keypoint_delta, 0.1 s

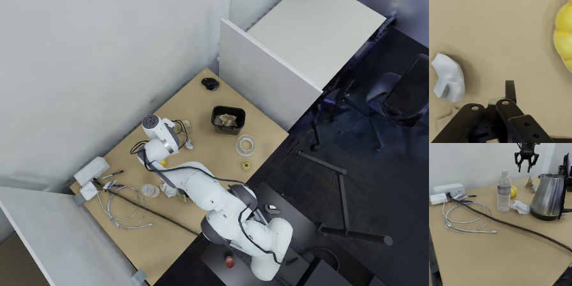R -272 1145 344, -3 100 -2, -98 -3 -20, 53. Camera 1300, -1 95 30, 100 1 0

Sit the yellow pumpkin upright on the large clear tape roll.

R470493484505498493511503515
